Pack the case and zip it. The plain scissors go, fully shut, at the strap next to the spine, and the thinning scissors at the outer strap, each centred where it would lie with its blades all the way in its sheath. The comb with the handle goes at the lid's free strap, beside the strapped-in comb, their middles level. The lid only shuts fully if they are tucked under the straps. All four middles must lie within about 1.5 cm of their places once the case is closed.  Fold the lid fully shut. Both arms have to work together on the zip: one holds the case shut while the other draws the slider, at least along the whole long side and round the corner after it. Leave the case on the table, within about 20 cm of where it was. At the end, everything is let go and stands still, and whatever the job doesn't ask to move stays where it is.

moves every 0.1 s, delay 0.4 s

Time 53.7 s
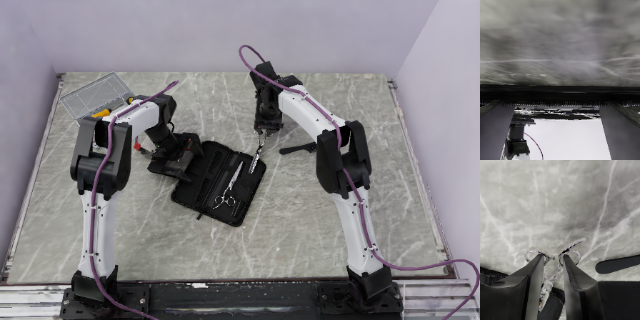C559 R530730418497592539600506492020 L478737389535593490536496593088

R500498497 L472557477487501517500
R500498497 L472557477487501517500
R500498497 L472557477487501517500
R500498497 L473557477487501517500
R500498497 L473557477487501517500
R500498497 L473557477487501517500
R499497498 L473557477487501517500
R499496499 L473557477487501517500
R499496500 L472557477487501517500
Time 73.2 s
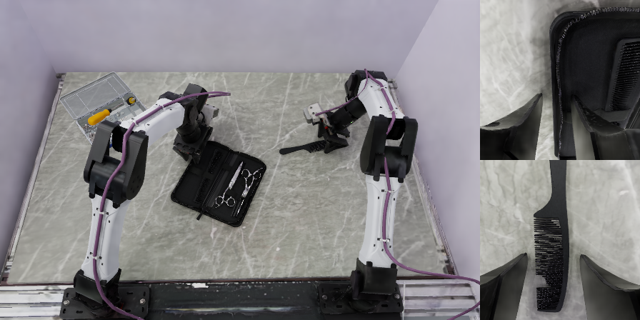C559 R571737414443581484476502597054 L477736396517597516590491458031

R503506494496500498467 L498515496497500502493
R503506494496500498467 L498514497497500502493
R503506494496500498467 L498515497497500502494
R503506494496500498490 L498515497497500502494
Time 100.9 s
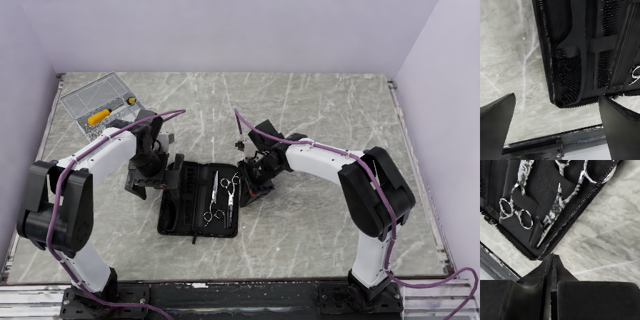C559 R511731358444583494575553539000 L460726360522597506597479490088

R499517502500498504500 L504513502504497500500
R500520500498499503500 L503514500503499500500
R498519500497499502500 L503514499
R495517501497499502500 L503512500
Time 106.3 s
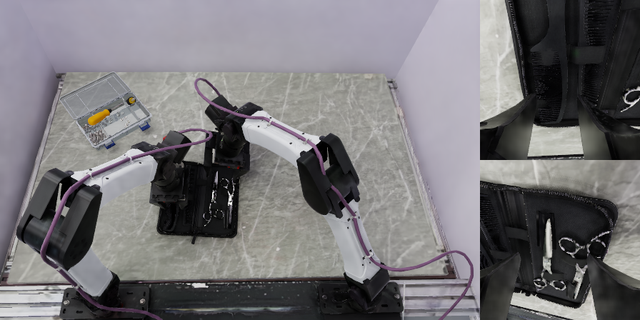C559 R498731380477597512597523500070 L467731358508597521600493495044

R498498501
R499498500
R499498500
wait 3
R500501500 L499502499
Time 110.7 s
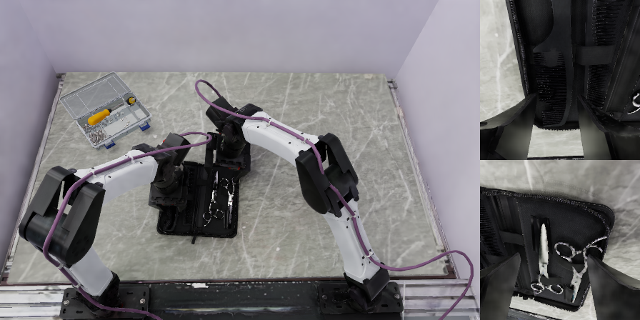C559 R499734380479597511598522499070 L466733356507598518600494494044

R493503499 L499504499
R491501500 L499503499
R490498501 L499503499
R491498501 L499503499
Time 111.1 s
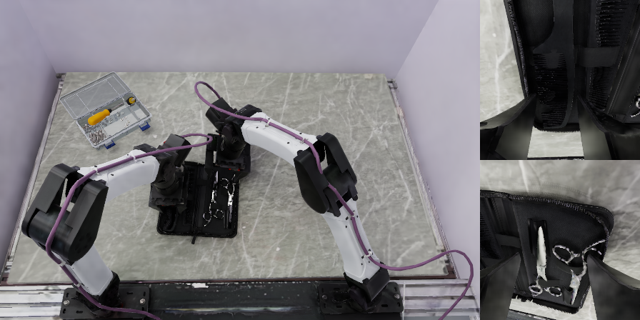C559 R499735380479597510598521499070 L465734356506598517600495494044

R493498499 L499502499
R494499498
R494499498
R494499498
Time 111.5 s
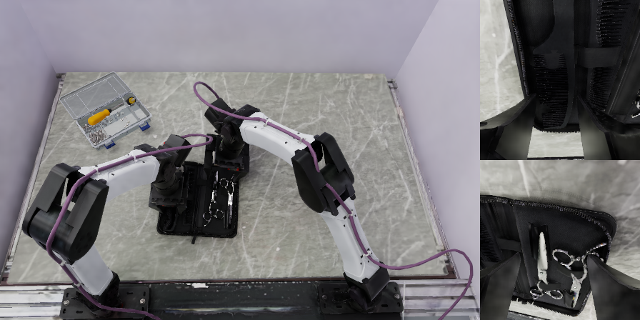C559 R498735380479597510598521499070 L465735356506599516600495494044

R494499498
R494499498
R494499499
R496499499
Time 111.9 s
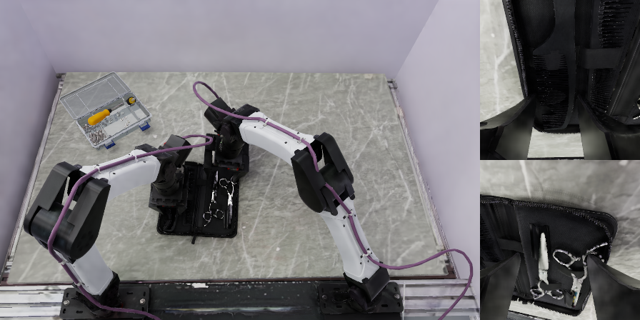C559 R498735380479597509598521499070 L465735355505599515600496494044

R498499500
hold
hold
L500502500499499501500
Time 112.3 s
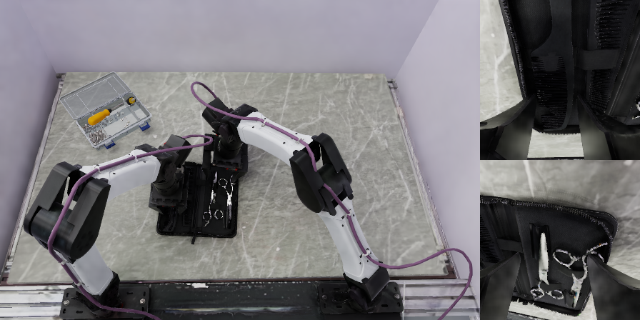C559 R497735380480597510598520500070 L465735355505599515600496494044

L499505499498500501500
L499507498497500502500
L499508498497500502500
L499507498497500501500
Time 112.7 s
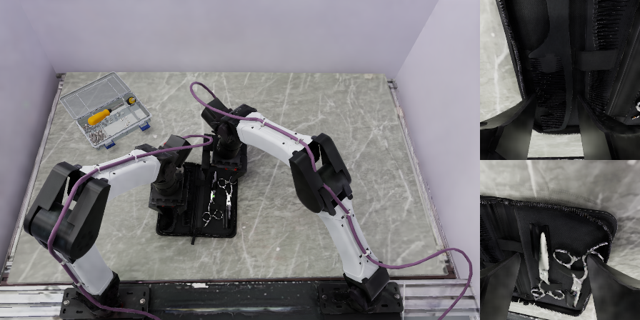C559 R497735380480597510598520500070 L465735355505599515600496494044

L499507498
R498500500 L499507498
R497500500 L499507498
R496500500 L499507498
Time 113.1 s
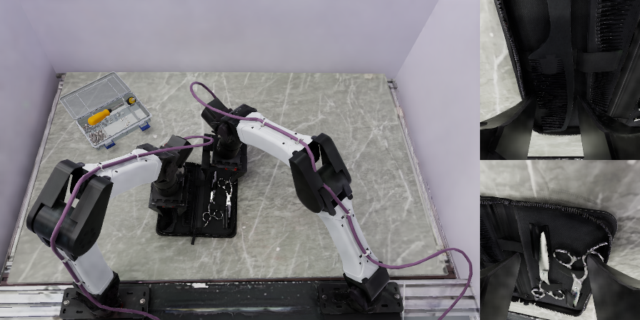C559 R497735380480597510598520500070 L465736355504599513600497494044

R494501500 L499507498
R494501500 L499506498
R495501500 L499506498
R495500500 L499507498
R495500500 L499507498
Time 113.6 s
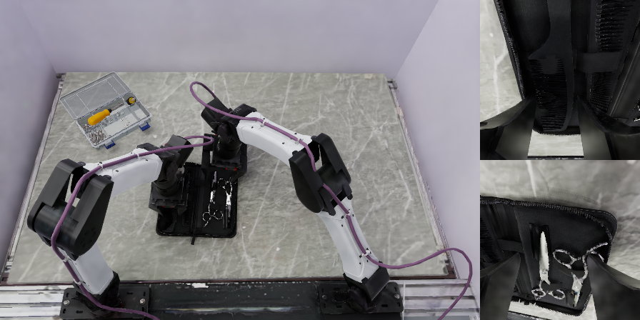C559 R497735380480598510598520499070 L465736355504599513600497494044

R495500500 L499507498
R495500500 L499507498
R495500500 L499506498
R495500500 L499507498
R495500500 L499507498
R495500500 L499507498
R495500500 L499506498
R495500500 L499507498
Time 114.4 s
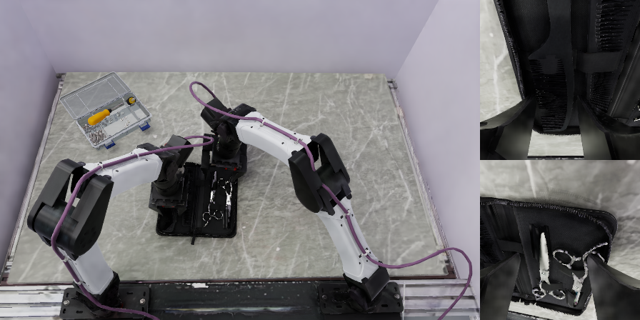C559 R497735380481598509598519499070 L465736355504599513600497494044

R496500501 L499507498
R496500500 L499507498
R496500500 L499506498
R499500500 L499506498
R502500500 L499507498
R502503500500500501500 L499507498
R503507499499500500500 L499507498
R503510498 L499506498
R504514497498500499500 L499506498
R504517497497500499500 L500502500500500500500
R505519496497500498500 L501498501502500499500
R505520496497500498500 L501496503503500499500
R505520496496500498500 L501496503503500499500
R505520496497500498500 L501496503503499499500
R505519496497500498500 L501496502
R505519496497500498500 L501496503503500499460
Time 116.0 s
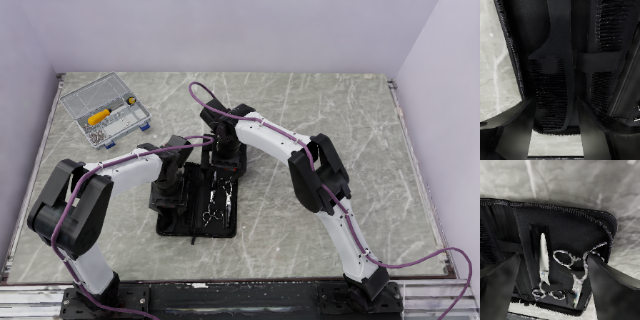C559 R497736380481598510598519499071 L465736355504599513600497494044

R505519496497500498500 L501496503503500499460
R505519496497500498500 L502496503503500498467
R505519496497500498500 L502496503503500498467
R505519496497500498500 L502496503502500498467
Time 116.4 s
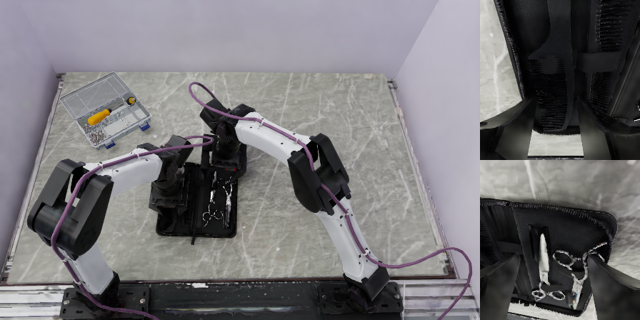C559 R497736380482598510598519499071 L465736355503599513600497494034

R505519496497500498500 L502497505
R505519496497500498500 L502499506
R505519496497500498500 L503499508
R505519496497500498500 L503499510
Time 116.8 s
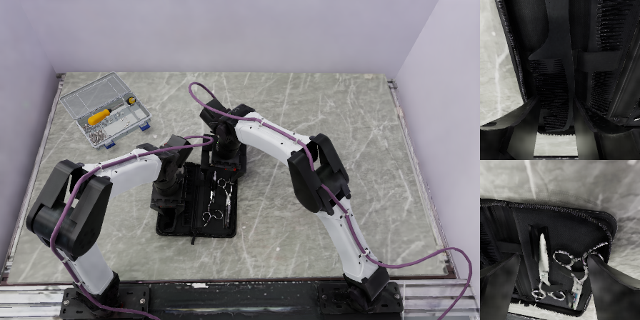C559 R497736380481598510598519499071 L465735355504599514600497494034

R505519496497500498500 L503499512
R505519496497500498500 L503499514
R505519496497500498500 L503499514
R506519496497500498500 L504499513
R506519496496499498500 L505500512
R506518496496499498500 L505500512
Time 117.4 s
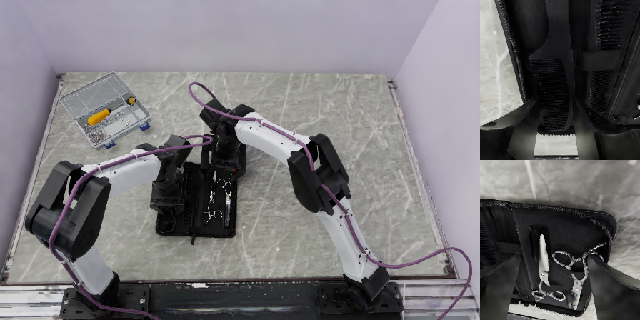C559 R497736380481598510598519499071 L465735355504599514600497494034

R506518496497499498500 L505500511
R506518496497499498500 L505500511
R506518496497499498500 L505500511
R507518496497499498500 L506500510502499498490
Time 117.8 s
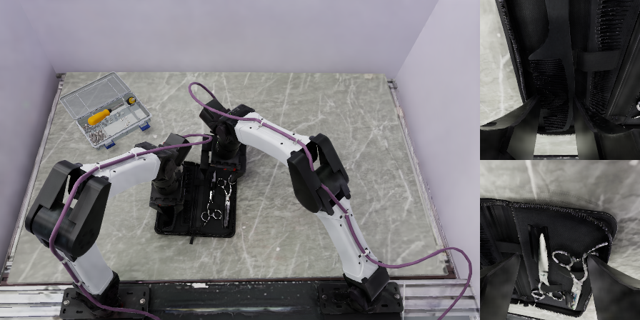C559 R496736380481598510598519498071 L464735355504599514600497494034

R507518496496499497500 L506500509503499498490
R507518496496499497500 L506499508504499498490
R507518495496499497500 L506499507504499497490
R507518495497499497500 L506499507504499497490
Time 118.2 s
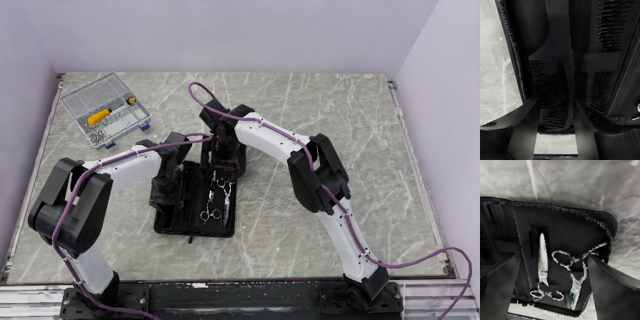C559 R496736380481598510598519499071 L464735356502599512600498493034

R507518495497499498500 L506499507503499497490
R507518495497499498500 L506499507503499497490
R507518496497499497500 L505499507503499498490
R508520495496499497500 L504499507503499498490
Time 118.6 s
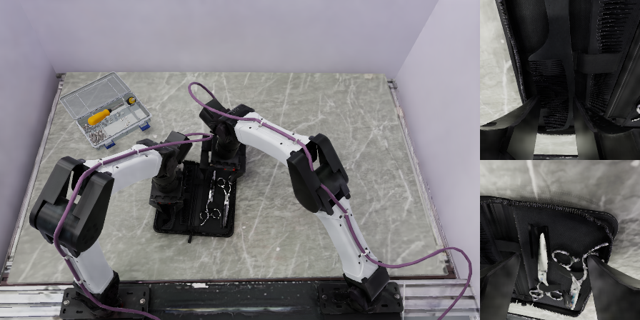C559 R496736380481598510598519498071 L464735357502599512600499494034

R508522495496499497500 L502499507503499498490
R508524494496499496500 L500499507503499498490
R509526494495499496500 L499499507503500498490
R509526494495499496500 L499499506503500498490
R509526494495499496500 L500499505503500498490
R509525494495499496500 L500499505503500498490
R509525493495499496500 L500499504503500498490
R509525493495499496500 L500499504503500499490
R509525493495499496500 L500499503
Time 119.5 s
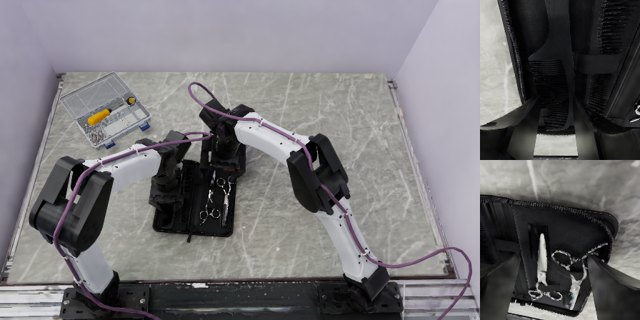C559 R496736380481598510598519498071 L463735357503599512600498494034

R509525494495499496500 L501499503
R509525493495499496500 L501499503
R509525493495500496500 L501499503
R509525493495500496500 L501499503
R509525493495499496500 L501499503502500499514
R509525494495499496500 L501499503502500499509
R509525493495499496500 L501499503502500499509
R509525493495499496500 L497499493
R509525494495500496500 L496499488496501501500
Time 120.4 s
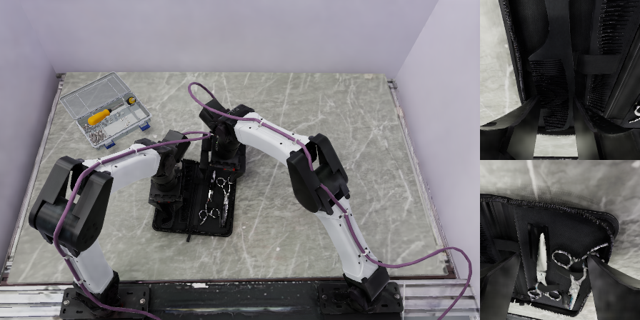C559 R496736380481598510598519498071 L463735358503599513600498494034

R509525493495499496500 L496500487495501501500
R509525493495499496500 L496501487495501502500
R507517495497499497500 L497494489498501500500
R506510496498499499500 L498487492501501499500
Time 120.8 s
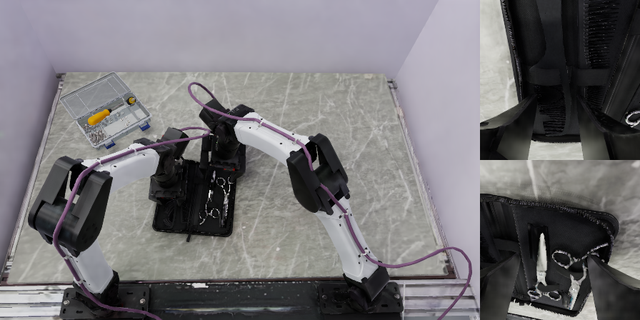C559 R496736380481598510598519498071 L464735362505598519600496495043

R504503498499499500500 L497481494502501498506
R502496499501499501500 L495481495502501497506
R500484501503499503500 L491491489493504496532
R499472503505499505500 L488499484485507494528
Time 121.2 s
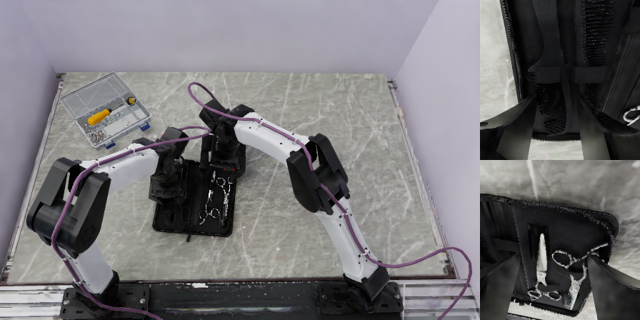C559 R496736380481598510598519498071 L465733362509597521600492495043

R504469496506495509488 L486509483481509495532
R510466490506492513488 L489514484482509496514
R524472479505487515475 L493523485486509498509
R532477475505482516483 L495528485489507500500
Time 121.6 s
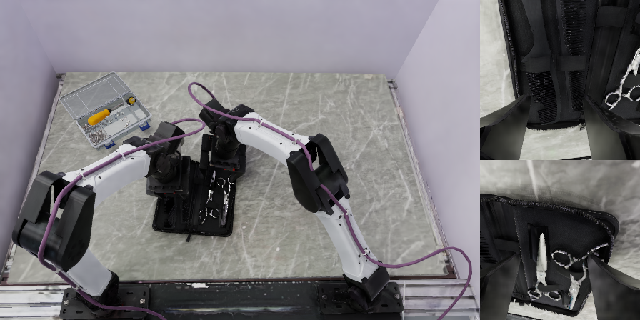C559 R496736380481598510598519499071 L467727363516595525599486493065

R537486473506479516472 L495525487492505502500
R500500500500500500483 L500500500500500500500
R500500500500500500488 L500500500500500500500
R497500507501502498500
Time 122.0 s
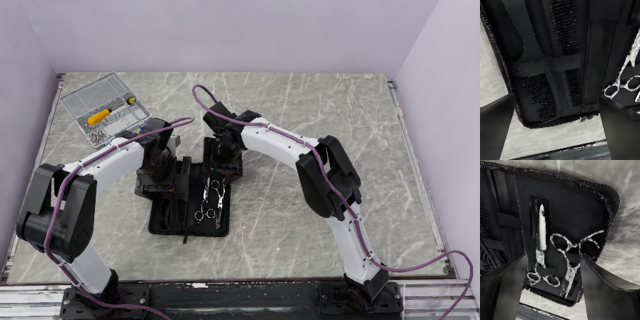C559 R494732374467594509594533506049 L465728362523596515597478490088

R518506493499501495500
R526504495498502493500 L498501498
R524500500500502494500 L497501497
R524499501500502494500 L497501497
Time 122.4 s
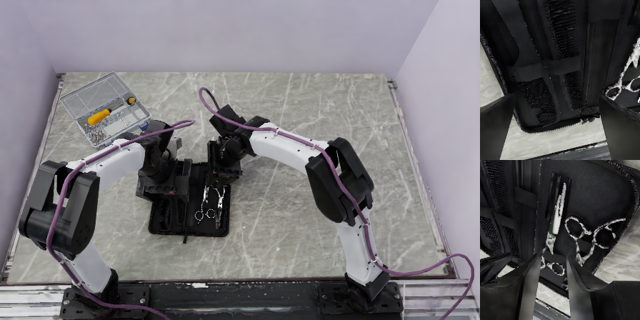C559 R490730371455589507589544515027 L466730362525596514596476489088

R524499501500502494500 L497501497
R522498500500502495500 L498501497
R518496502501502496500 L498501497
R513495504501501497500 L498501498
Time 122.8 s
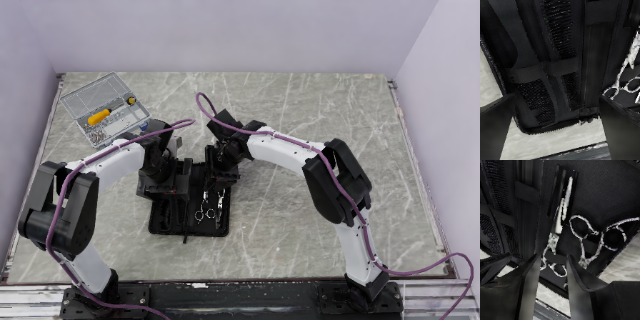C559 R491732369456590506589543514027 L466730362526596514596476489088

R507497504 L498501499
R502501501 L498501500
hold
R498501501
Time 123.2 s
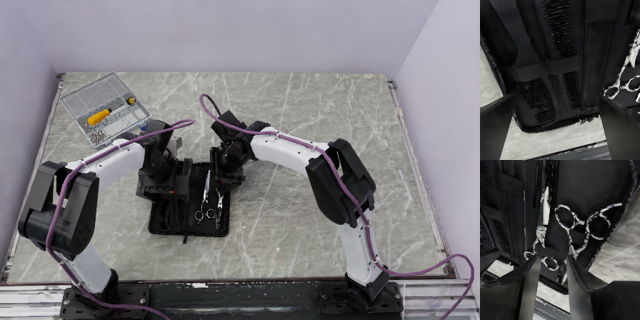C559 R495731369459591506591541511027 L465730361525596513596476489088

R497500502
R497500502
R503501496501494505493 L494500496498499501500
R510501490502489508493 L488498491496499502500
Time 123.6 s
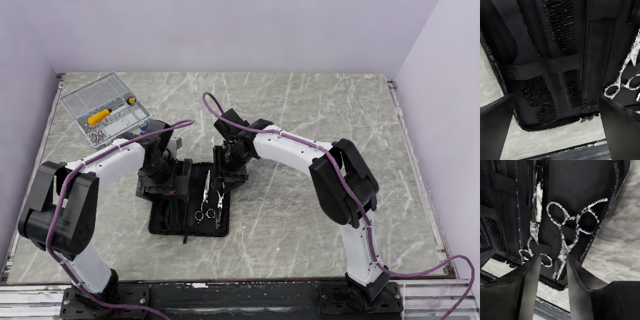C559 R497731368460592505591539512027 L465730361525596513597476489088

R516502484503485512487 L484499488495498503500
R519499480503482514491 L481500486495498503500
R515495482505480517489 L486508489497500502500
R511493483505480518495 L491514491
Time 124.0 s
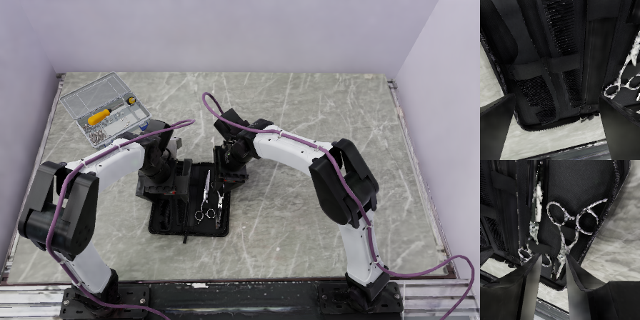C559 R497731368460591505591539515023 L465730361525596512597476489088

R506495487504484515500 L495515492
R504499488503486514495 L497512495
R502503490503488512495 L498508498
R503505489502489511500 L498507497
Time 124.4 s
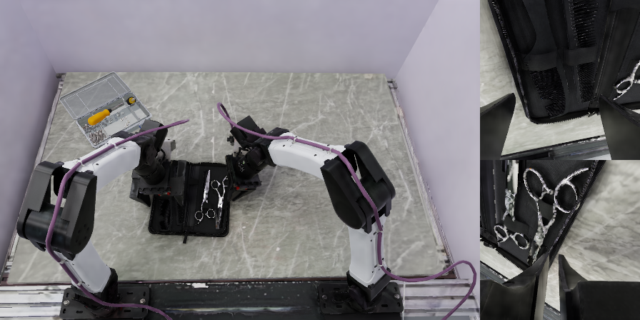C559 R505733363452588500584546527007 L461730359522597509597478493088

R501505492501492509500 L497507496
R498504495501495507500 L497506496
R496504497501497506500 L498504498
R497507496500498505500 L499502500
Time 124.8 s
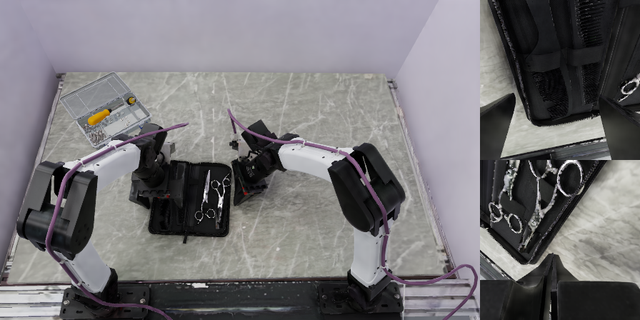C559 R508734360444583495575553539000 L461732358522597509597478492088

R498510495499498504500
R498510494498498504500
R498508494498498503500
R499508494497499503500
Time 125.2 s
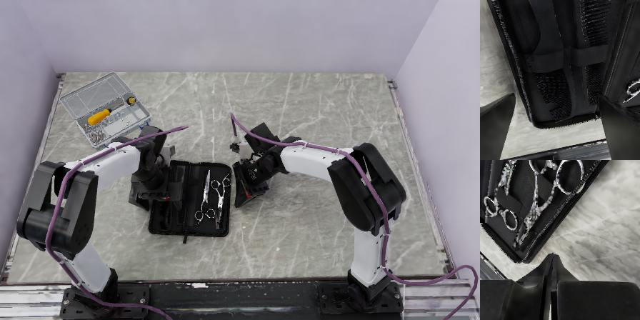C559 R508735360442581495572554542000 L460733357522597508597479492088

R500508493496499502500
R500508492496499502500
R500508492496499502500
R500508493496499502500
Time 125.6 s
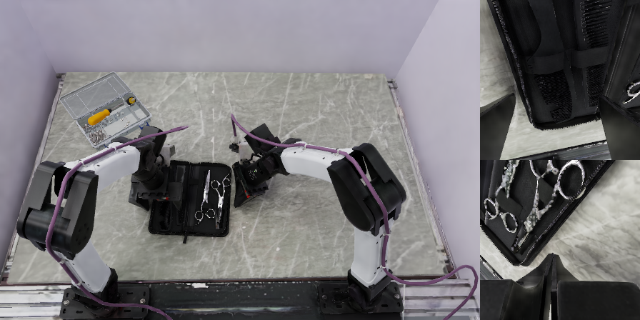C559 R507736361441580496571555544000 L460733357522597509597479491088

R500507496497499501500
R500505498
R500502499
hold
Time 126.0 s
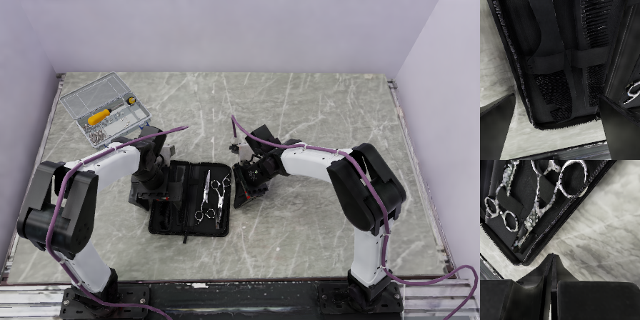C559 R507736359440580495570556544000 L460734357522597508597479491088

hold
hold
R499488502501501498514 L500496511500499498500
R497477503501502497505 L500493522500499495500
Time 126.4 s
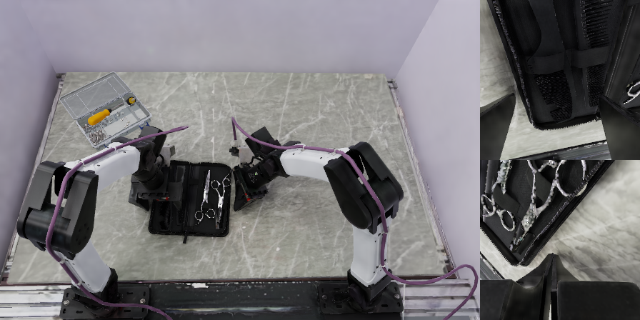C559 R507738358439579492570558543000 L460734357522597508597479491088

R493476511502505491507 L501492534500500494500
R488475520504509485500 L505489542501501493500
R485479527505512481508 L508489542502503492500
R486490524504514477506 L509491539501503492500
R492502520501515473509 L510495529500503493500
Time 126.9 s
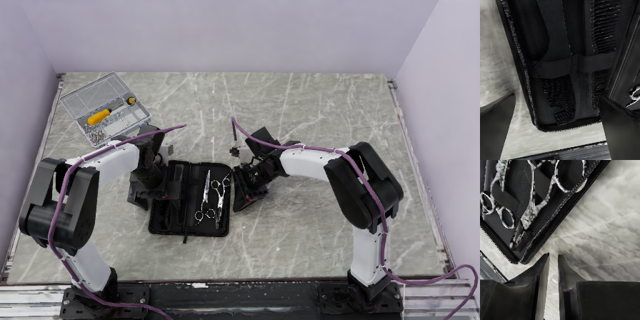C559 R507737358440580491571557542006 L459734359522597507597478494088

R497507518499517471505 L511499522500503494500
R498503520500517471509 L512498511500503495500
R498499520502517472506 L512497506501502496500
R502497512502514477500 L512497506501502496500
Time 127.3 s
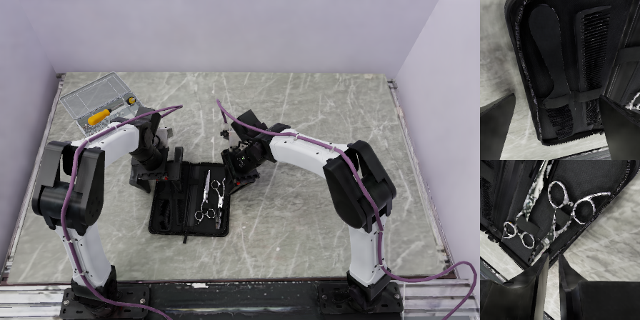C559 R501730368449586501579546540011 L459733372527596509596474494088

R505498508501512479505 L513497506501502496500
R507498505501511480505 L512497506501502496500
R504497509502511481500 L513497506502502496500
R503498506502510483500 L513497506502502496500
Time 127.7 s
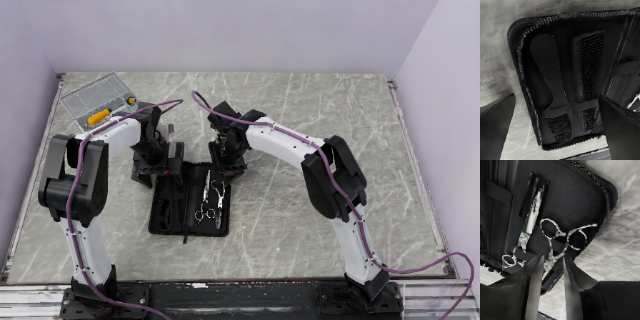C559 R497731375469595507591528531020 L460734375528596507596473494088

R505500501501508485500 L513499506502502496500
R507502499501506488500 L513500506502502496500
R507504499502505489500 L513502506502502496500
R505504500502505491500 L513504506502502496500
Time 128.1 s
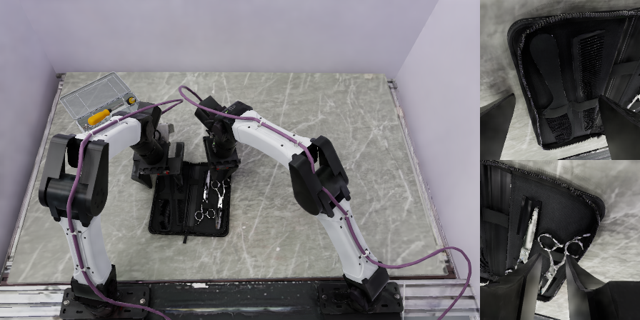C559 R496731379484598510596514523025 L460734375528596507596473494088

R502502501503504492500 L513504506502502496500
R501499500503503494500 L513504506502502496500
R502496499503503495500 L513504506502502496500
R502494499503503495500 L513504506502502496500
